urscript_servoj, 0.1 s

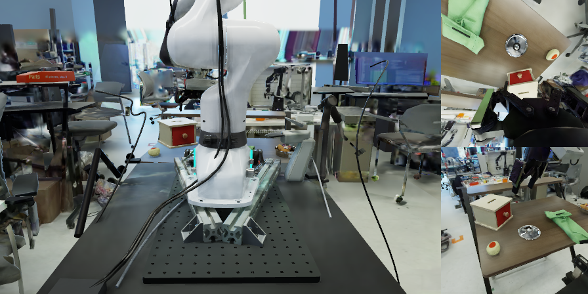R joints 7 21 8 -129 17 171 -24, 606 163 186, 32 18 -93, -39 92 5, 84. Camera -781 -27 413, 96 4 -27, 4 -100 0
servoj([0.1303, 0.3746, 0.1381, -2.2534, 0.2926, 2.9901, -0.4215])
rq_move(0)

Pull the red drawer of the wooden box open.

servoj([0.0729, 0.5882, 0.1998, -2.0793, 0.2714, 3.0490, -0.5838])
